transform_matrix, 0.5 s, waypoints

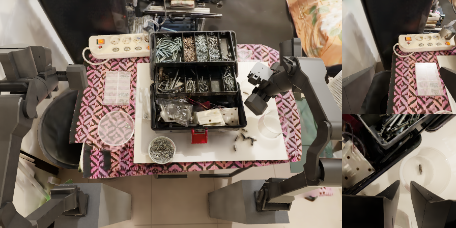R 340 -285 98, 20 25 -95, 77 -63 -1, 14. L 349 308 257, 77 -1 -64, -2 -100 0, 86. Camera -20 15 848, 36 -2 -93, -2 -100 1
right matrix: 0.603 0.774 0.195 0.340 0.731 -0.633 0.253 -0.285 0.320 -0.010 -0.947 0.098; gripper: 0.014
left matrix: 0.635 -0.019 0.772 0.349 -0.014 -1.000 -0.013 0.308 0.772 -0.002 -0.635 0.257; gripper: 0.086

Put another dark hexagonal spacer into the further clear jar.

right matrix: 0.899 0.368 0.237 0.203 0.353 -0.930 0.107 -0.245 0.260 -0.012 -0.966 0.109
left matrix: 0.635 -0.018 0.772 0.349 -0.014 -1.000 -0.012 0.308 0.773 -0.003 -0.635 0.257
